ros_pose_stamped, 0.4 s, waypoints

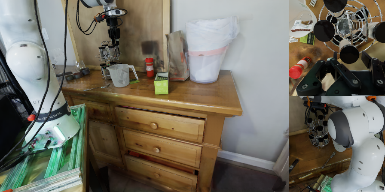R 367 464 234, -4 -3 -100, -28 96 -2, 61. Camera 220 -598 344, 26 85 -46, 94 -33 -9
pose: {position: {x: 0.3671, y: 0.4641, z: 0.2340}, orientation: {x: 0.142, y: -0.990, z: 0.012, w: 0.023}}
gripper: {position: 0.0609}

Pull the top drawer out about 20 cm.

pose: {position: {x: 0.3747, y: 0.4119, z: 0.3001}, orientation: {x: 0.156, y: -0.987, z: -0.037, w: 0.016}}
gripper: {position: 0.0601}
